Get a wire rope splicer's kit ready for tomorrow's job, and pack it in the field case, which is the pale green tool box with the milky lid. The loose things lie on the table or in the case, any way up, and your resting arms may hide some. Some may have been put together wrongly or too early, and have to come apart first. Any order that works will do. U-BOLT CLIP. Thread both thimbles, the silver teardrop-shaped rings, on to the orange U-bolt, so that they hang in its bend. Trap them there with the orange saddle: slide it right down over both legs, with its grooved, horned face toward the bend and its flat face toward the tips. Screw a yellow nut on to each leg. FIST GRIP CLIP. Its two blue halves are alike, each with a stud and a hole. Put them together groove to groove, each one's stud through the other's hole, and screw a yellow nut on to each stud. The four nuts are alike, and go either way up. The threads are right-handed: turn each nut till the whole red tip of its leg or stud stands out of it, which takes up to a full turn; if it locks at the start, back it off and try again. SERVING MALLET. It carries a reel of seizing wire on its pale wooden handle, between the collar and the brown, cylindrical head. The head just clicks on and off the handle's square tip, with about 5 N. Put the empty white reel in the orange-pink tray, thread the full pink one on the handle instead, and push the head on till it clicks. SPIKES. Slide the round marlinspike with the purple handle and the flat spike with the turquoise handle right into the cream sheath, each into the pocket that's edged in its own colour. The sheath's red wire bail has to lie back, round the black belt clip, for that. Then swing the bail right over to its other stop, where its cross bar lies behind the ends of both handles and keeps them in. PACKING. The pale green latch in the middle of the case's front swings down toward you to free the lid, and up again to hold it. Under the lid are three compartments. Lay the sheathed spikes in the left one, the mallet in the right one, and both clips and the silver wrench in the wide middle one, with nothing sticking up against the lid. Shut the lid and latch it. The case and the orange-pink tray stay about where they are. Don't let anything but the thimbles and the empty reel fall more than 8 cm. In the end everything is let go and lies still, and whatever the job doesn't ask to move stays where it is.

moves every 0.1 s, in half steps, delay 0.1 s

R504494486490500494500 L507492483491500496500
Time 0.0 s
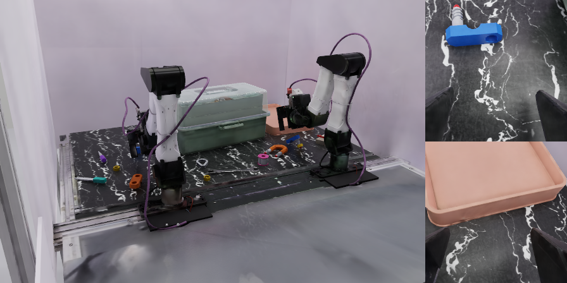C522 R587632630499522597598482505090 L439640569470538587593493535091

R510490472481500490500 L512484467482498491500
R513444457479500491500 L519436454481496494500
R515402451484502495500 L522392452486492496500
R492370447487498500500 L527364456491486500500
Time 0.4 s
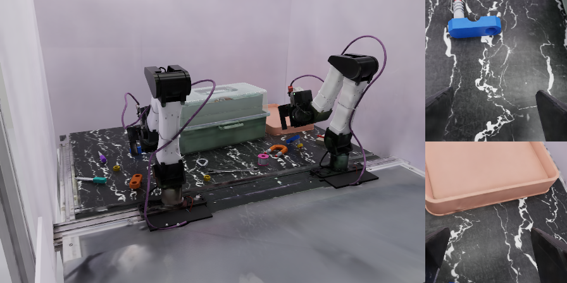C522 R589624625500527596598480506090 L441630565470540586593493536091

R477366444486498503500 L531362456489480501500
R464380437480494504500 L533378455484476500500
R464392436475494504500 L530384455482472500500
R459394440477494503500 L529386462483472502500
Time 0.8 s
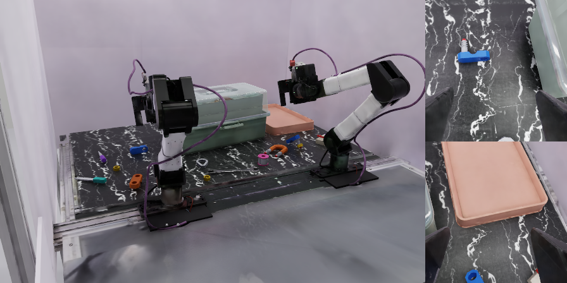C522 R581598618491527596598487513090 L448602563465535587592496539091

R455388445480496504500 L529384469487474505500
R453378446483494507500 L528374472491474505500
R452374448484494508500 L527368474494474506500
R461382453489496508500 L525374475496476505500
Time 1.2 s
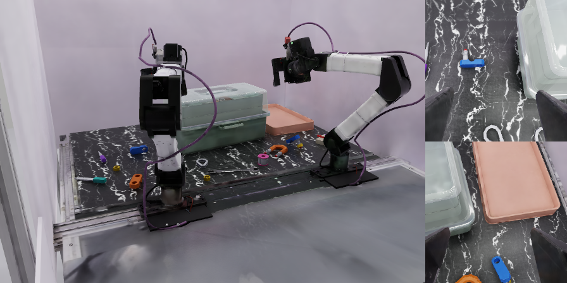C522 R570577611481532593597494522090 L457578562460534585590498544091

R468390456490498507500 L522384477497478504500
R483424468491500505500 L507420476497480504500
R494448476492502502500 L499450478495482503500
R507476487496506500500 L489484479495484503500
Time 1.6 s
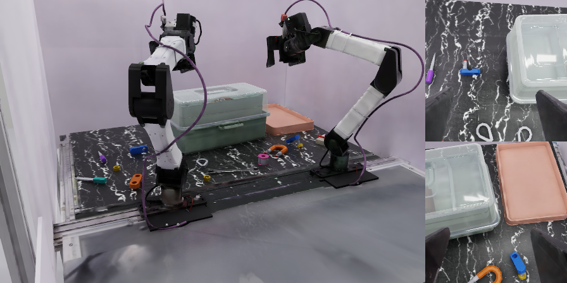C522 R563562606475534591596499527090 L462560562456532584588498547091

R509486491497506499500 L487498484494488501500
R509488495 L489502488496490502500
R508484498501506502500 L491500491500492500500
R506480499505506504500 L493496495502494499500
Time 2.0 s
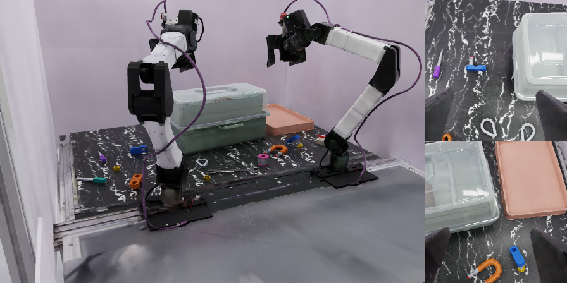C522 R564563605476537590596498527090 L461561560453534581587501550091

R504478500505506504500 L494494497502494499500
R504480500505504504500 L495494496
R503486501 L496494497
R503494501 L499496498
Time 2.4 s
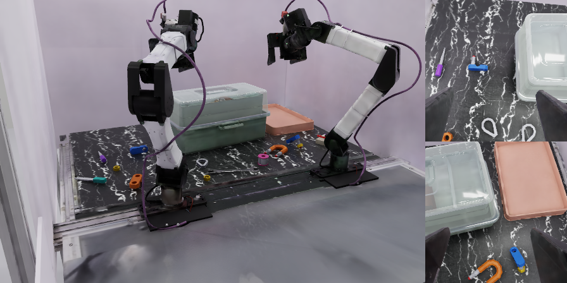C522 R564560604477535591597499525090 L461560560451533581585500552091

hold
hold
hold
hold
